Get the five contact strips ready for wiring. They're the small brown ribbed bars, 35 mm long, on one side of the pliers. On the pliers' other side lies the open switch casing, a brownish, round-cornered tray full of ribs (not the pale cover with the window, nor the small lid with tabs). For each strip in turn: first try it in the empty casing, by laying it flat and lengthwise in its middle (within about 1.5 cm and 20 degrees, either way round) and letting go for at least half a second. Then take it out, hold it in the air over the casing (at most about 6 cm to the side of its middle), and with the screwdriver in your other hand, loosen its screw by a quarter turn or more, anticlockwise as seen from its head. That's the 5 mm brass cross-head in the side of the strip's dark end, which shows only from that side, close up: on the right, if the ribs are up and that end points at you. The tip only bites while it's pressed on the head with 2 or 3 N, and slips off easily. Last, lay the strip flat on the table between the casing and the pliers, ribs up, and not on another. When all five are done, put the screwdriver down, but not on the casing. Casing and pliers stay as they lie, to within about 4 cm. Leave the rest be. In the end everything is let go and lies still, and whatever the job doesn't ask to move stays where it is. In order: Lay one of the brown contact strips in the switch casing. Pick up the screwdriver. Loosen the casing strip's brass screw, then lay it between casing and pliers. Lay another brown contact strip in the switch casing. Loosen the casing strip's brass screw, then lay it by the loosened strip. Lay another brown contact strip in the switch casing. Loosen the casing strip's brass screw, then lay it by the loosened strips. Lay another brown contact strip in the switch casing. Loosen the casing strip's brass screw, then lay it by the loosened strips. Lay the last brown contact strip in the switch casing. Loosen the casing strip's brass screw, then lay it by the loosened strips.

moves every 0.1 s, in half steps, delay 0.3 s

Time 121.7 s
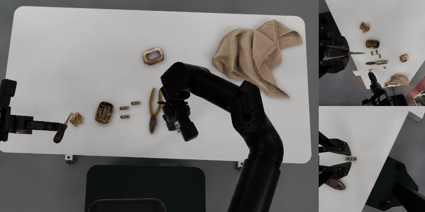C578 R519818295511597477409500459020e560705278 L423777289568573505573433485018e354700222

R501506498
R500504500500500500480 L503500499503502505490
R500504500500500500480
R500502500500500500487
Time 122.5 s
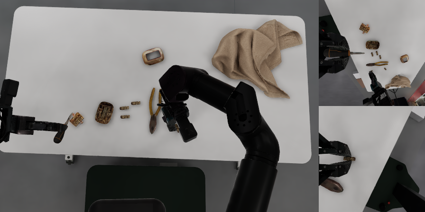C578 R519821294511597477409500458011e559708278 L423777289565575505575436483018e354700222

R492452506500514500490
R487468508501526498490 L501500498503502505490
R481486507501534498490 L500500500503502505490
R482496505501536498490 L500500500503500505490
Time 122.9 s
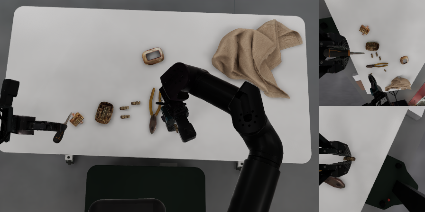C578 R517816294510596476408500462011e561707278 L423777289564577506577438483018e353700221

R482498505501536498490
R478498504501538498490 L500500500503502505490
R478498504498538499490 L499500502503502505490
R476496503498538499490
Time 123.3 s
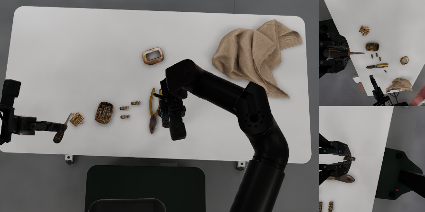C578 R512813296504597474401500486011e564704277 L423777289562578506578440482018e353700221

R476498503501538498490e523514488 L502500501501500504490
R475498500500536500490e523514488 L502500501502502507490
R471496499497538501490 L502500501503502505490
R472496502498538499490
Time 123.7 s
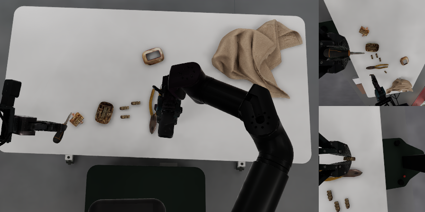C578 R507813297498597475401502514011e567705276 L423777289560580507579442481018e353699221

R473496500500538500490 L498500499503500505490
R473496500500538500490 L498500499502500507490
R475496500498536499490
R472496502498536499490 L499502502501500504490
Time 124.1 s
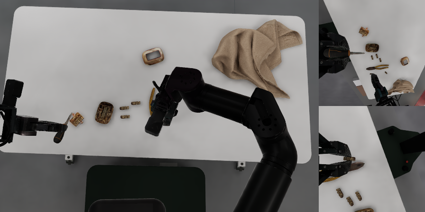C578 R503813298492597476408502538011e570706274 L423777289559581507580444480018e353699221

R472496502497538501490 L500502500
R468496501499538502490e504520495 L502500501503502505490
R470496501500538500490 L500500500503502505490
R467496498497536501490 L500500500503500505490
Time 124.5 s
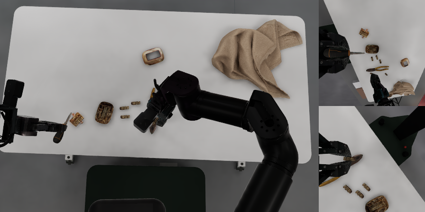C578 R497813299485597479425503566011e571708274 L423777289556582508582446479018e353699221

R468494501497536501490
R466494500497536501490 L498500499501502504490
R466496500497536501490 L496500501503502505490
R466496500497538503490 L500500500503502505490
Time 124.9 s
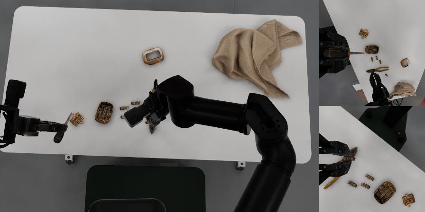C578 R492813301480597485446503584011e570711273 L423777289554584509583448478018e353699221

R465494499497538503490
R465494499497536501490 L498500499501500504490
R463494499499536502490 L497500501503500505490
R463494499499538504490 L500500500503502505490
